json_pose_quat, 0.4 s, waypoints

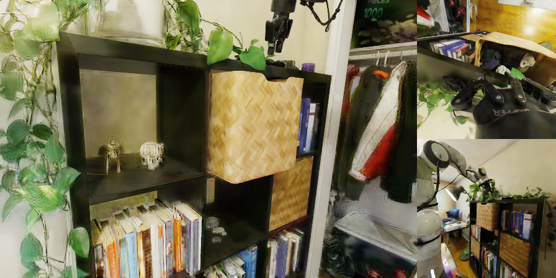R 573 30 411, 29 -23 -93, -17 95 -28, 54. Camera 75 690 257, 77 -60 -19, -61 -79 3
{"arm": {"position": [0.573, 0.030, 0.411], "rotation": [0.136, -0.103, 0.977, -0.130], "gripper": 0.054}}

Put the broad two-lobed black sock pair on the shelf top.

{"arm": {"position": [0.553, 0.029, 0.408], "rotation": [0.124, -0.097, 0.977, -0.143]}}
